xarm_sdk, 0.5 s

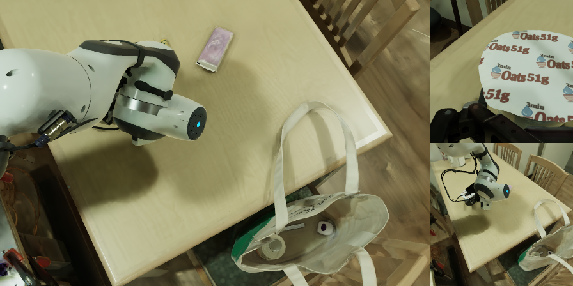R 440 177 36, -44 74 -51, 86 52 0, 87. Camera 486 -347 1032, 14 25 -96, 88 -47 0
arm.set_servo_cartesian([440.2, 176.7, 35.5, 179.6, -59.6, 121.5])
arm.set_gripper_position(843)

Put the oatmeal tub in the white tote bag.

arm.set_servo_cartesian([440.9, 176.2, 36.2, 180.1, -60.1, 121.0])
arm.set_gripper_position(450)
